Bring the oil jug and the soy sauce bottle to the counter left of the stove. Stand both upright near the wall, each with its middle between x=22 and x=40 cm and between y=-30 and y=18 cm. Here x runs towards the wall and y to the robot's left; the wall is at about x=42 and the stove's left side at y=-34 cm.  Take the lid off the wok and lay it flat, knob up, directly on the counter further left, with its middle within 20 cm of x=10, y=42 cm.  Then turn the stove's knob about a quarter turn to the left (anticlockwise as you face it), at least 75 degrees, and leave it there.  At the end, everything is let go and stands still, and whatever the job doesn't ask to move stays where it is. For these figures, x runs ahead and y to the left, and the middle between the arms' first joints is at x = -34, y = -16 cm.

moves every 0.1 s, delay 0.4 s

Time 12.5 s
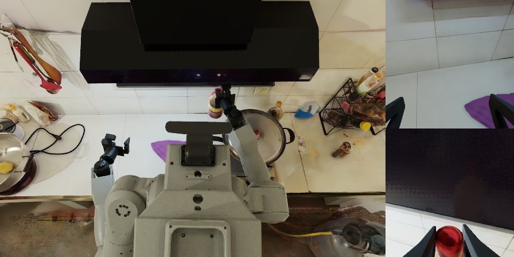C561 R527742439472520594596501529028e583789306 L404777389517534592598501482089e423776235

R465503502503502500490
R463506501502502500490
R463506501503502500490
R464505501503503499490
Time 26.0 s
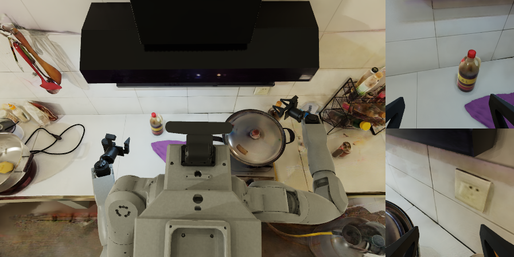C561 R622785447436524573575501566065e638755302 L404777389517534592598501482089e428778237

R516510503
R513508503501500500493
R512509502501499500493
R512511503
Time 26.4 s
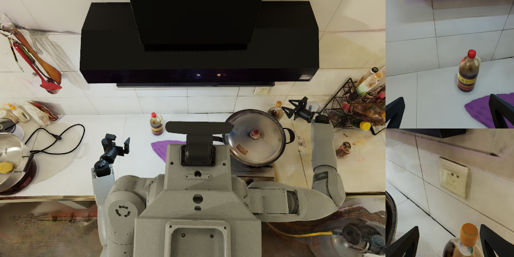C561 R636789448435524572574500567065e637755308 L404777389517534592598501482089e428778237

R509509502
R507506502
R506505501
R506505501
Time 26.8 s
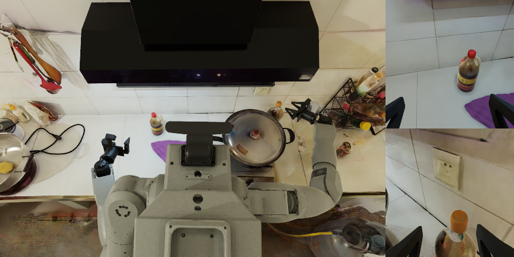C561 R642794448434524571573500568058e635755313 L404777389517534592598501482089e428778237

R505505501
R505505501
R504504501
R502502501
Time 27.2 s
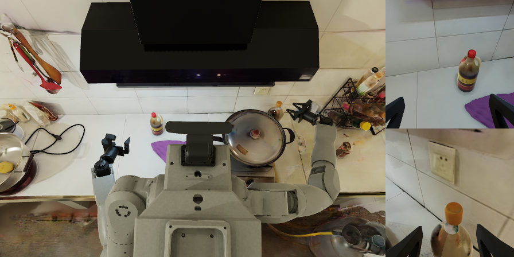C561 R644796448434524571573501568058e634755315 L404777389517534592598501482089e428778237

hold
hold
hold
R493505508
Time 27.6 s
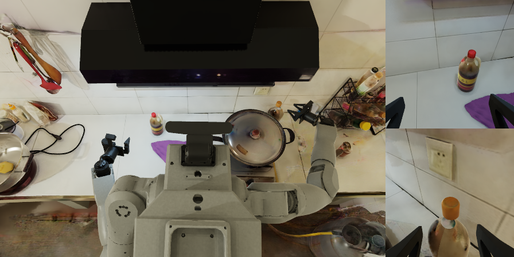C561 R646798448434524571574501568058e633756317 L404777389517534592598501482089e428778237

R486510516
R480513522
R478512523
R481509522501501500495
R484508520501501500495
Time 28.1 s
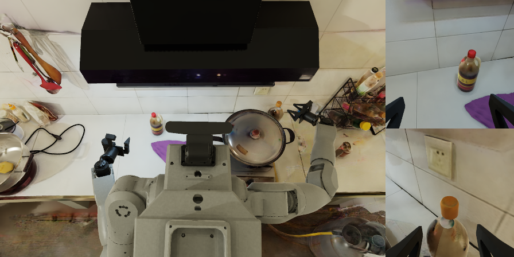C561 R646800450434525571573500568058e632756319 L404777389517534592598501482089e428778237

R488506515
R491504513
R492502511
R492502511
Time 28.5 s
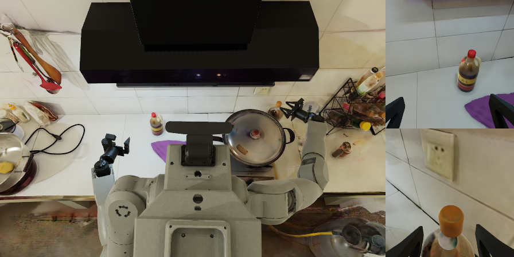C561 R638805458434525571573500568054e626758327 L404777389517534592598501482089e428778237

R495501507500501500460
R498500503500501500460
R501501500500500500462
R500500500500500500468
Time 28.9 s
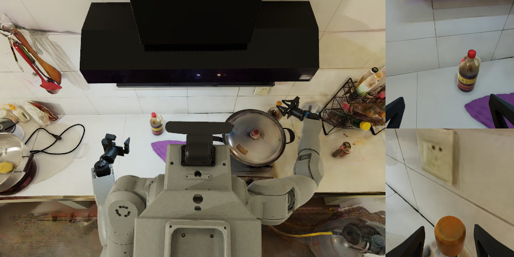C561 R634807462434524571573500568053e623758332 L404777389517534592598501482089e428778237

R501500500500500500468
R501501500500500500468
R502491498
R504481496
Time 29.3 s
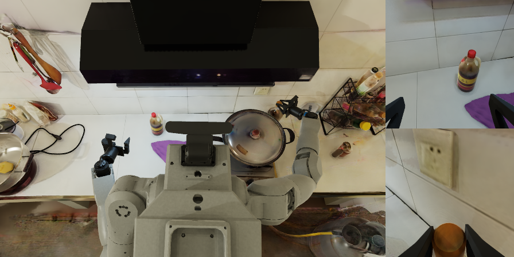C561 R633807464434524571574500568033e621759334 L404777389517534592598501482089e428778237

R507468490501503500490
R511468490502504501490
R517453489504505502490
R515452496505504502490
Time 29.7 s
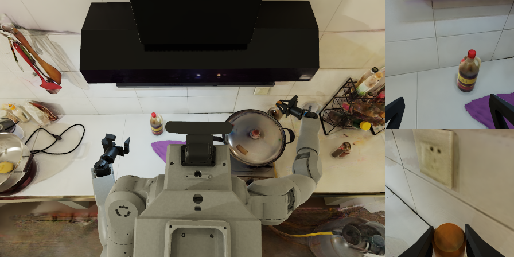C561 R632807463434525571573500568033e622759332 L404777389517534592598501482089e428778237

R514442495507504502490
R511449499507504502490
R511444492507504502490
R510456495505503501490
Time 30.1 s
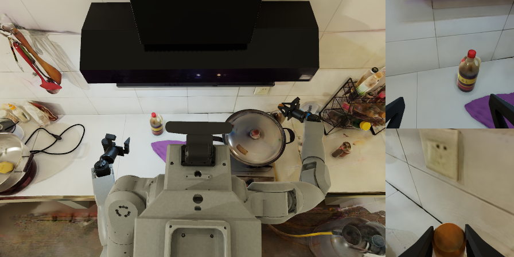C561 R634803456438529572576503564033e629759320 L404777389517534592598501482089e428778237

R508447491506503502490e513493477
R506452497505503502490e508495484
R504442493507504502490
R503451496506503502490
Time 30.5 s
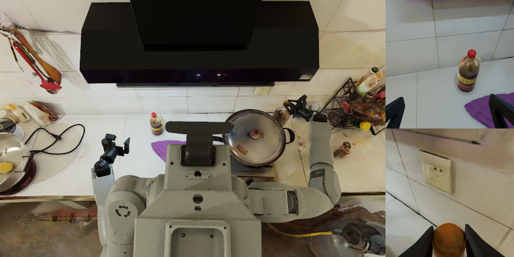C561 R638791453442527577580502560033e635756310 L404777389517534592598501482089e428778237

R500443491506503502490
R500452496506503501490
R495439492507503502490
R491428490507504502490
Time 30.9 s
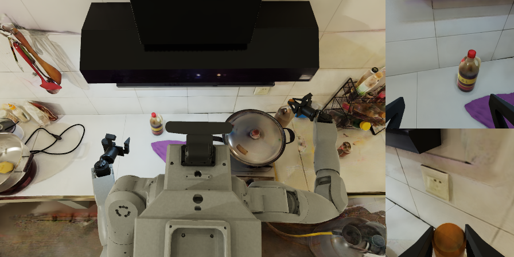C561 R640780449446526580583502555033e638754302 L404777389517534592598501482089e428778237

R485418486507504502490
R478417487508503502490
R474423487508503502490e500501485
R462434486507503502490e494509489
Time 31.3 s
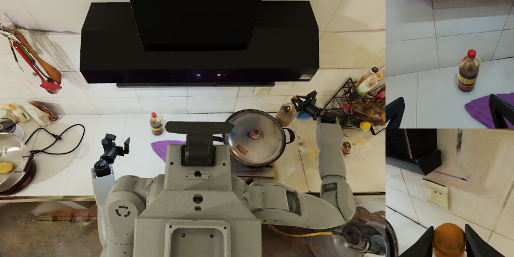C561 R640768445452525584587502549033e642751294 L404777389517534592598501482089e428778237

R453443487506504502490
R466461492506501502490
R484472496506498502490
R502478502506500501490
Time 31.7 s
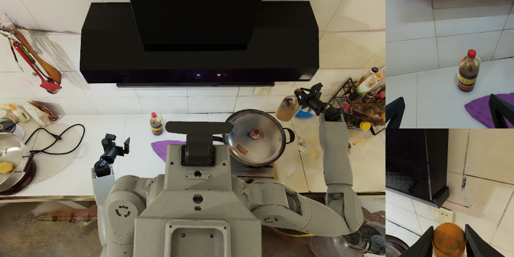C561 R634743440459522588591501542033e643749286 L404777389517534592598501482089e428778237

R507478504506502500490
R502476502506500501490
R498474501507499501490
R498478501506499500490
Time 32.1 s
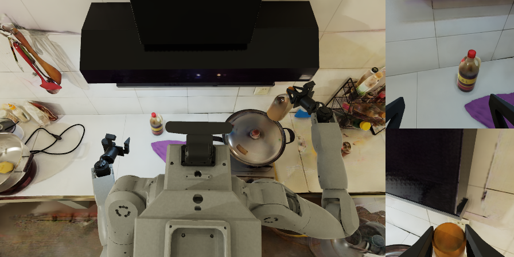C561 R622737437459522589591503541033e641753284 L404777389517534592598501482089e428778237

R499487501503500500490
R500494501
hold
hold
